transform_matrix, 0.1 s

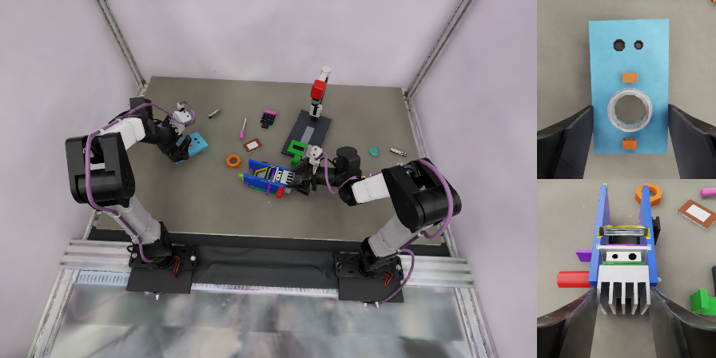R 259 -71 73, 23 94 -25, 97 -23 0, 49. L 363 313 66, 44 -45 -77, -75 -66 -5, 73. Camera -192 -1 869, 49 1 -87, 4 -100 2
right matrix: 0.056 0.972 0.226 0.259 0.242 -0.233 0.942 -0.071 0.969 0.002 -0.249 0.073; gripper: 0.049
left matrix: 0.491 -0.749 0.445 0.363 -0.600 -0.661 -0.451 0.313 0.632 -0.045 -0.774 0.066; gripper: 0.073

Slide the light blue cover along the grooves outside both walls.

right matrix: 0.056 0.973 0.225 0.259 0.242 -0.232 0.942 -0.071 0.969 0.001 -0.249 0.073; gripper: 0.035
left matrix: 0.353 -0.892 0.283 0.352 -0.706 -0.452 -0.545 0.282 0.614 -0.007 -0.789 0.073; gripper: 0.059
